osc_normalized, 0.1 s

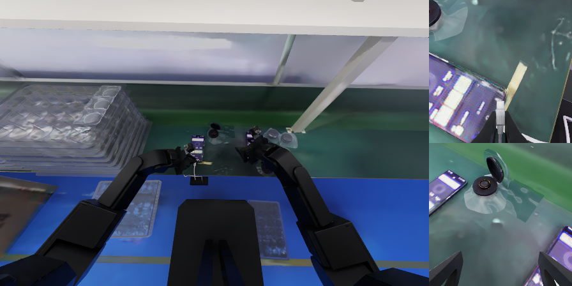R 473 -103 109, 65 47 -60, 59 -80 0, 71. L 422 117 42, 29 -64 -71, -91 -42 0, 8. Base. Camera 218 26 569, 49 0 -87, 1 -100 1

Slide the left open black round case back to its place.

[0.028, 0.081, -0.023, 0.018, 0.010, -0.024, -0.45, 0.000, 0.000, 0.000, 0.000, 0.000, 0.000, 1.00, 0.000, 0.000, 0.000]
